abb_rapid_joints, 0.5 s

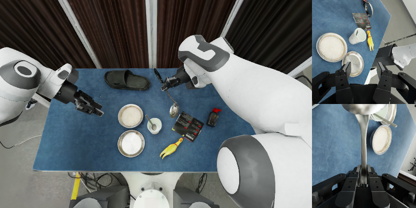R joints -7 24 11 -111 42 119 87, 571 -84 163, -15 64 -75, -36 67 64, 10. L joints -10 -4 22 -134 -38 100 33, 413 185 267, -23 -69 -69, -68 -40 62, 50. Camera 194 -50 893, 37 1 -93, 3 -100 0
T_ROB_R: MoveAbsJ [-6.6,24.4,10.7,-111.4,42.0,119.3,87.2], vmax, fine, tool0;
T_ROB_R: g_MoveTo 10.0;
T_ROB_L: MoveAbsJ [-10.2,-4.1,21.9,-133.7,-38.4,99.9,33.0], vmax, fine, tool0;
T_ROB_L: g_MoveTo 49.8;

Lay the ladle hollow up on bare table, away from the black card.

T_ROB_R: MoveAbsJ [-12.6,20.8,14.1,-118.5,59.0,110.0,82.2], vmax, fine, tool0;
T_ROB_R: g_MoveTo 0.2;
T_ROB_L: MoveAbsJ [-8.3,7.8,23.7,-129.1,-59.2,90.6,27.4], vmax, fine, tool0;
T_ROB_L: g_MoveTo 49.9;
